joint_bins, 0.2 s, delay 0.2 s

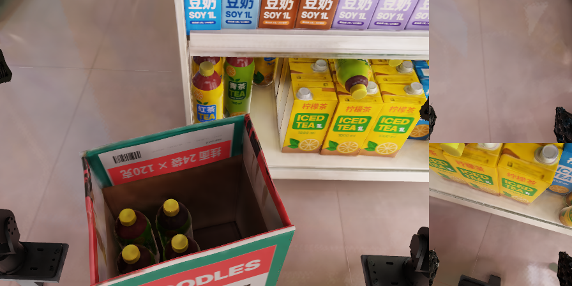R joints -3 59 89 -91 -10 -16, 185 -397 438, 48 16 -86, 27 -96 -2, 91. L joints 9 66 91 -83 10 14, 240 429 441, 53 -8 -84, -15 -99 0, 90. Camera -267 -15 925, 60 2 -80, 4 -100 0

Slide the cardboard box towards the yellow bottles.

157 128 126 135 131 137 244 113 116 122 125 132 127 242
